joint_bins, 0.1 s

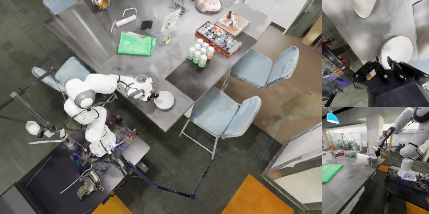R joints -54 -15 44 -151 13 152 99, 457 -106 108, 19 -10 -98, 85 -49 21, 38. Camera -120 -679 1578, 35 29 -89, 65 -76 0

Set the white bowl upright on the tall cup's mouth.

126 130 129 128 126 129 130 110
